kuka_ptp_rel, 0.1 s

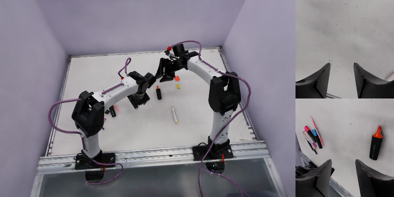R joints 18 114 93 -37 -33 30, 405 -59 140, 24 66 -72, 6 -74 -67, 45. L joints -45 109 88 -66 -17 -76, 268 60 94, 23 17 -96, 53 -85 -2, 43. Camera -137 27 889, 48 -2 -87, -7 -100 -2

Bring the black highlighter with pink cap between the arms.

R: PTP_REL {A1 -0.07, A2 0.08, A3 0.39, A4 -0.38, A5 0.09, A6 -0.06}
R: GRIP(46.0)
L: PTP_REL {A1 1.97, A2 -1.43, A3 -1.96, A4 0.57, A5 -0.24, A6 0.02}
L: GRIP(43.9)
